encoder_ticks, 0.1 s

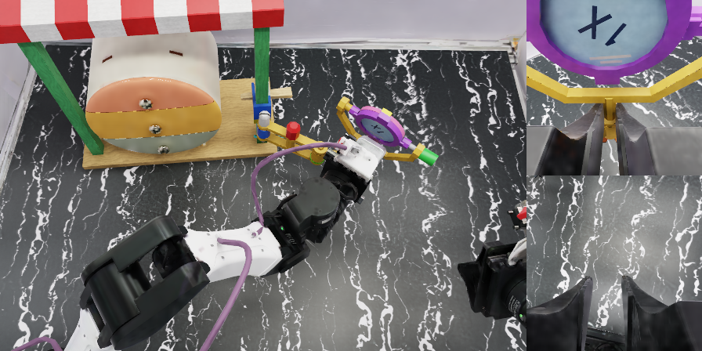R joints -2 31 52 -58 -12 -6, 174 -279 235, 80 17 -58, 20 -98 -1, 29. L joints -55 125 74 51 -20 4, 390 -157 155, 82 -57 3, -57 -82 -6, 11. Camera -7 10 853, 44 1 -90, 3 -100 0
2030,2404,2645,1387,1914,1983,29,1419,3470,2895,2634,1824,2090,11

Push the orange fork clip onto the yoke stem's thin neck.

2030,2404,2645,1387,1914,1983,29,1424,3468,2892,2638,1818,2093,0
